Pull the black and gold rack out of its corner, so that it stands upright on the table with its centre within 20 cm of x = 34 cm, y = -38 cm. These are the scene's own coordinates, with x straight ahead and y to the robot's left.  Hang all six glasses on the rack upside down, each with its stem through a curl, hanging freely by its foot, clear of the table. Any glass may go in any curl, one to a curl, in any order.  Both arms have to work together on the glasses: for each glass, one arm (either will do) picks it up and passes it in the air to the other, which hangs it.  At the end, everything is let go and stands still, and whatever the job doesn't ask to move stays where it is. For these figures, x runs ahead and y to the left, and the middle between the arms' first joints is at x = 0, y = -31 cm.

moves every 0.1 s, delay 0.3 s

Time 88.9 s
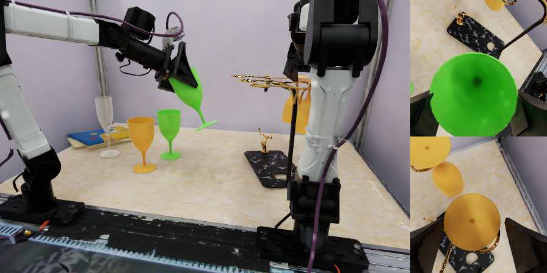C519 R584532466549551570582500443086 L490534449586541532548460422080

R494460498 L494464512491491481490
R484468500501499505500 L496467509491491482490
R474482502499498510500 L496471508491491483490
R467486505499497513500 L495474509491491484490
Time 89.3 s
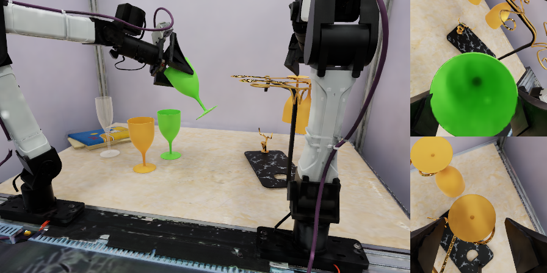C519 R584523465549549571582502442086 L487527456587533537550444434080

R460485509501495516500 L494475510491489483490
R457487509502495518500 L494478511490488483490
R460491509501495517500 L494482510491489484490
R458494510502494520500 L492485513489486483490
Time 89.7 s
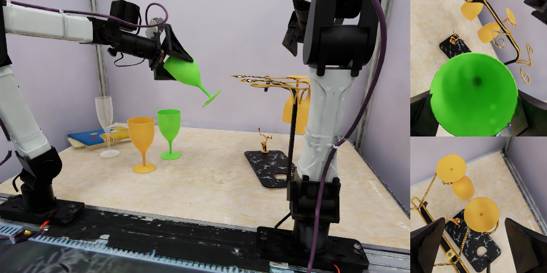C519 R579510464546548575581511443086 L487521459587525542546432443080

R457496512503494522500 L491486517487484482490
R456499514504493525500 L490484519486482480490
R455500516506492526500 L489481520486481479490
R456502517507491527500 L489480521485481478490
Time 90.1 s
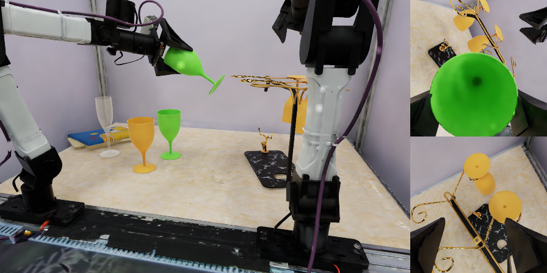C519 R569503465535549580580528447086 L487515461587516546540421453080

R457502518508491527500 L488480521485480478490
R457501518510490528500 L488480522485480477490
R458493516512490528500 L488482522485480478490
R459487515515491527500 L488483521485480478490
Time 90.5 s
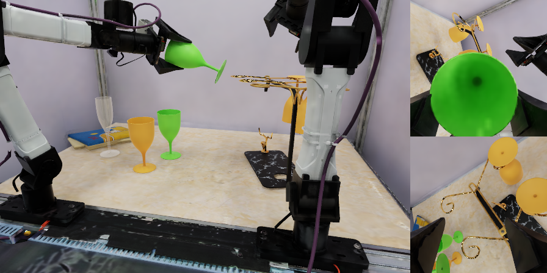C519 R560503468520551584573549453086 L486511466582510557531410470080

R461482515516491527500 L488485521484481478490
R462483516517491527500 L491486518486483480490
R462484516517491527500 L492487516488485482490
R462484517517491527500 L495490512492489487490
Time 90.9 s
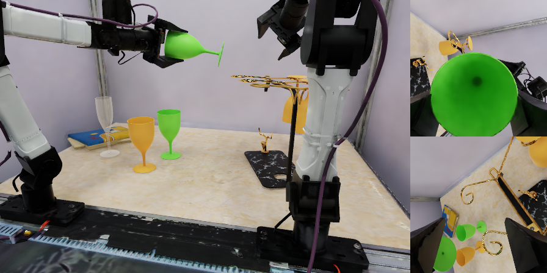C519 R551506471502548588560569460086 L484505472573504569518402487080

R461482516517491527500 L496491508496492491490
R460478516518490527500 L497491505499495494490
R461478514517490526500 L497490503500496495490
R469477510515492520500 L498491502501497496490
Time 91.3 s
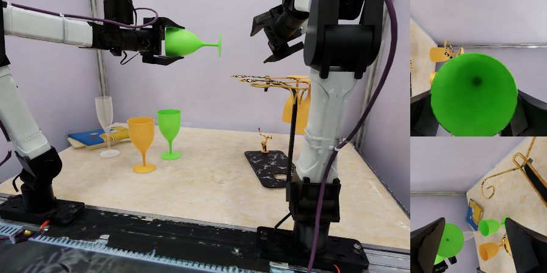C519 R543507474488537592542586471086 L482504475565504576506400500080

R472477508514493517500 L498491502501497496490
R474478506513494515500 L499492501501498497490
R475482505512494514500 L499494500
R477485504510494512500 L499496500
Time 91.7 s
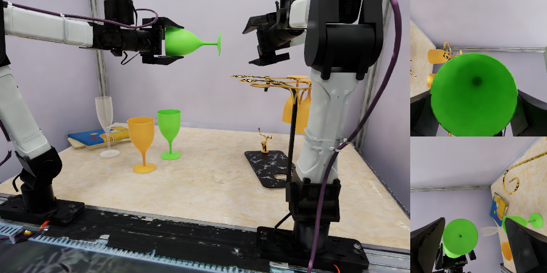C519 R536507477476524594522596481086 L482504476563504578504400502080

R482486503509495509500
R483486503509495508500
R482490504508495508500
R480492504507495508500
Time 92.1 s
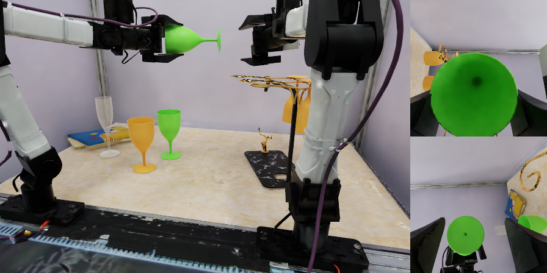C519 R531505479472514595510599489086 L481502476562501579501400501080

R481494503506495507500
R484496503505496504500
R488498503504496502500
R490500504503497501500
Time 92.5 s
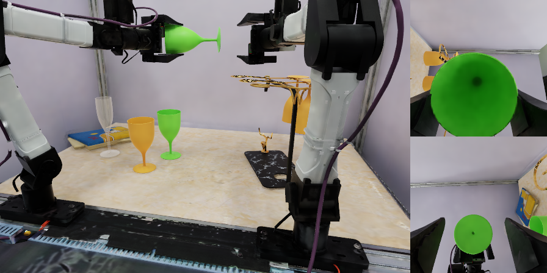C519 R529502479469506595502600494086 L481502476562501579501400501080

R490501503502497500500
R490503504501497500500
R491505504
R494506504
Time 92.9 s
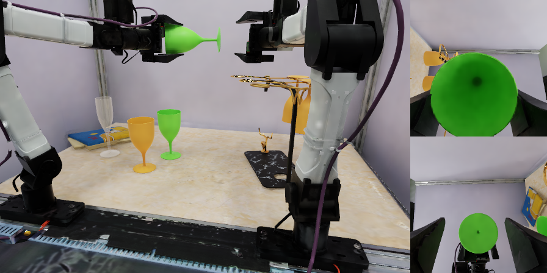C519 R528500479468502595499600497086 L481502476562501579501400501080

R497507504
R499505502
hold
hold
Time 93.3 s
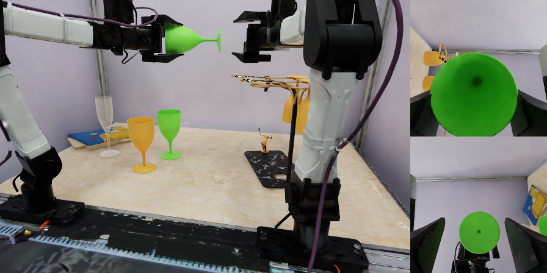C519 R526501480466501594499600499086 L481502476562501579501400501080

hold
R496501499
R492501497499498499500
R483501495500496499500
R477500493500495499500
R473500491500494499500
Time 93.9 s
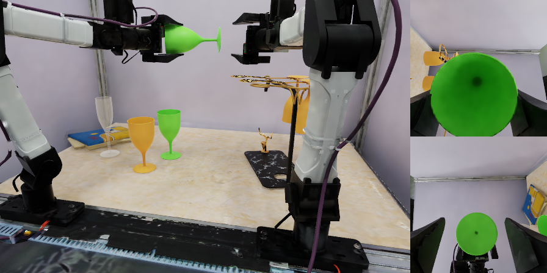C519 R525502480465502594499600498086 L481502476562501579501400501080

R474500491500494499500
R481500493500496499500
R487500495500497499500
R490500496500498499500
